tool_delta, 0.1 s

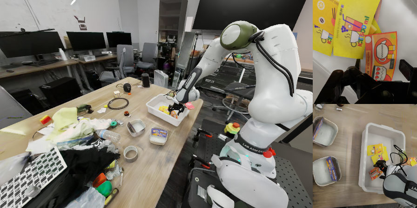R 188 644 723, -15 99 -2, 98 15 9, 74. Camera 657, 2 59 81, 100 -3 0

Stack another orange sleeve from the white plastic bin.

R501501501500500500499
